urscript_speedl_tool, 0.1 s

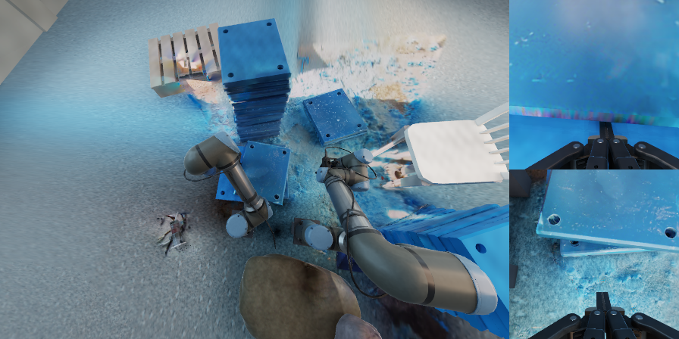R 359 931 262, -37 93 3, 8 0 100, 1. L -201 1204 433, 37 93 -5, -15 0 -99, 0. Camera 1317, -6 95 30, 100 6 0

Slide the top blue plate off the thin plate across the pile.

speedl(in_tool([0.000, 0.000, 0.000, 0.00, 0.00, 0.00]), a=5) # right
rq_move(255) # right
speedl(in_tool([0.007, -0.002, 0.006, -0.02, 0.06, 0.03]), a=5) # left
rq_move(254) # left
